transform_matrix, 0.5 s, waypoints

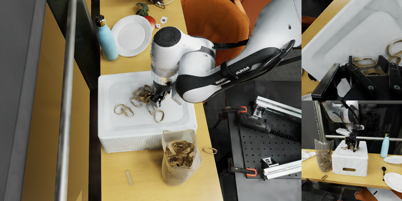R 627 -85 163, 0 1 -100, 51 86 0, 65. Camera 640 332 985, 4 -44 -90, -100 -6 -1
matrix: -0.862 0.507 -0.003 0.627 0.507 0.862 0.008 -0.085 0.007 0.005 -1.000 0.163; gripper: 0.065

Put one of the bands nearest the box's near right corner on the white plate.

matrix: -0.862 0.507 -0.003 0.624 0.507 0.862 0.006 -0.087 0.006 0.004 -1.000 0.165; gripper: 0.012
